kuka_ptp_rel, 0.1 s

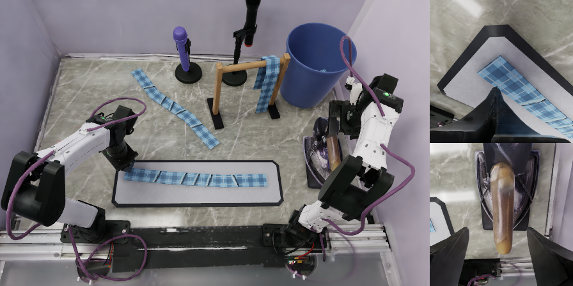R joints -28 86 80 -64 -11 -24, 282 -437 181, 41 1 -91, -2 -100 -2, 76. L joints -19 79 46 -54 -9 -63, 197 234 51, 11 12 -99, 70 -72 -1, 0. Camera -217 -6 980, 49 -4 -87, 1 -100 6

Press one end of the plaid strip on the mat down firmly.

R: PTP_REL {A1 0.07, A2 0.01, A3 0.00, A4 0.02, A5 0.19, A6 0.09}
R: GRIP(75.8)
